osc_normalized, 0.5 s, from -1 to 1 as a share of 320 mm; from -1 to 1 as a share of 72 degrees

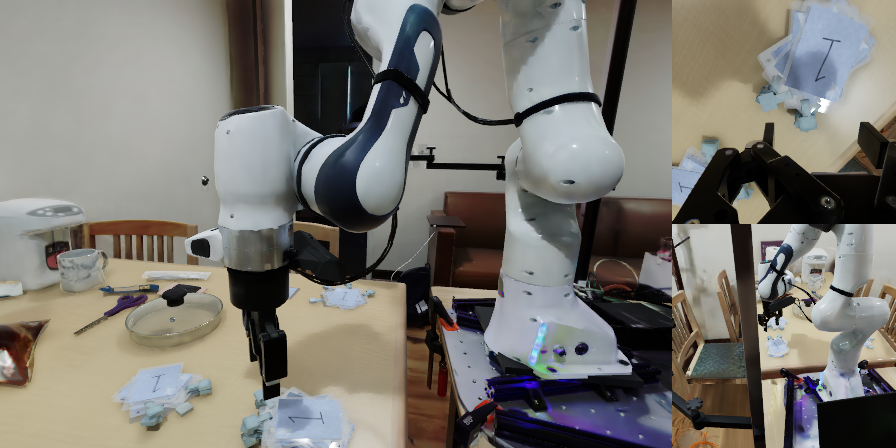R 417 223 109, 1 -3 -100, -57 82 -3, 76. Camera 257 609 417, 16 -96 -23, -99 -16 1

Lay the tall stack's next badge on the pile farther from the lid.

[0.042, 0.019, -0.116, -0.017, -0.059, 0.093, 0.25]
